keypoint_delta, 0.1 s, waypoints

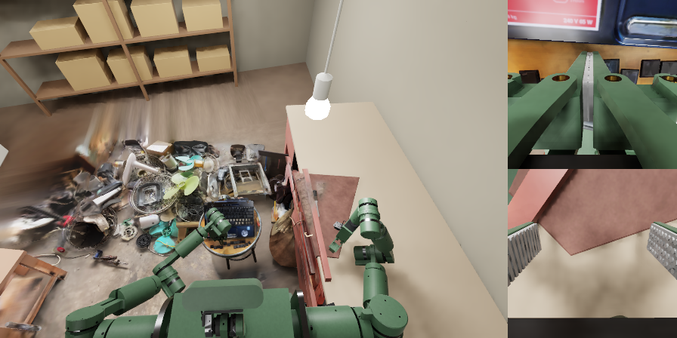R 343 1006 385, -3 100 1, 72 1 69, 85. L -214 1290 510, -1 100 0, 100 1 9, 0. Camera 1307, -2 78 63, 100 2 0

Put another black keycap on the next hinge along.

L496501501499499500499499500
